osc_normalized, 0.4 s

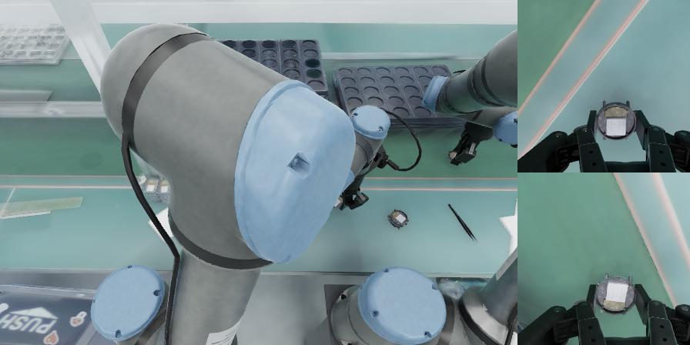R 458 -570 36, 1 0 -100, -89 45 0, 42. L 309 -200 32, -1 1 -100, -77 -63 0, 43. Camera -112 2 795, 56 1 -83, 1 -100 -1

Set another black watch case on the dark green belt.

[0.000, 0.000, 0.000, 0.000, 0.000, 0.000, 0.42, 0.038, -0.019, -0.007, -0.007, -0.007, 0.166, 0.42]
